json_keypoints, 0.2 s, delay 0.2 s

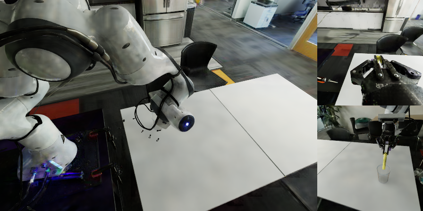R 510 133 242, -1 88 -48, 100 1 -1, 18. Camera 295 -441 849, 25 64 -72, 94 -35 1
{"arm": {"points": [511.1, 27.4, 299.1, 491.2, 132.7, 241.9, 529.1, 132.9, 241.7]}}

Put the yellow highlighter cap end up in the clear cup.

{"arm": {"points": [515.0, 26.7, 228.7, 504.4, 131.0, 169.4, 524.6, 131.1, 169.4]}}
